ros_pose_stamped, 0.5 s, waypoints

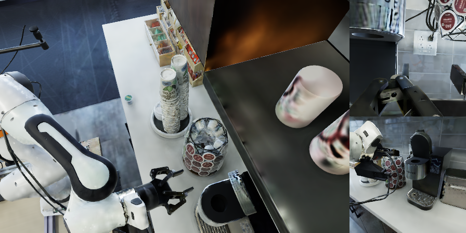R 503 -204 349, 93 17 -33, -19 98 -3, 59. Camera 420 -375 1054, 14 50 -86, 96 -28 -1
pose: {position: {x: 0.5028, y: -0.2042, z: 0.3486}, orientation: {x: -0.089, y: 0.809, z: 0.043, w: 0.579}}
gripper: {position: 0.0589}

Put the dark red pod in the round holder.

pose: {position: {x: 0.5261, y: -0.0836, z: 0.2608}, orientation: {x: -0.187, y: 0.711, z: 0.084, w: 0.672}}
gripper: {position: 0.0641}
